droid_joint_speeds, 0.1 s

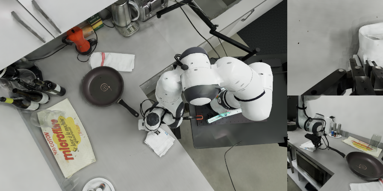R joints -14 52 16 -128 -51 175 6, 440 138 258, -3 17 -99, -65 75 14, 9. Camera 500 114 1448, -1 -19 -98, -100 7 0

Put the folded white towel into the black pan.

[0.02, 0.00, -0.01, -0.01, 0.02, 0.01, -0.01, 1.00]
